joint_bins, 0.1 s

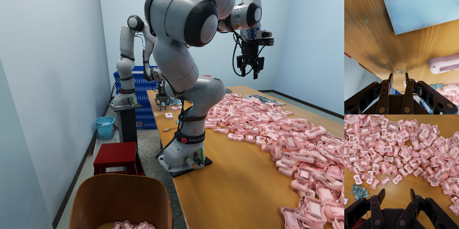R joints 33 -55 -23 -149 -22 106 23, 339 -469 359, 18 0 -98, -2 -100 0, 70. L joints -34 7 -7 -161 -91 140 -17, 179 169 21, -30 -60 -75, 89 -45 1, 36. Camera -464 -1113 527, 46 81 -36, 87 -49 0

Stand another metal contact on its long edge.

128 128 128 128 128 128 128 200 128 129 128 128 128 128 128 100
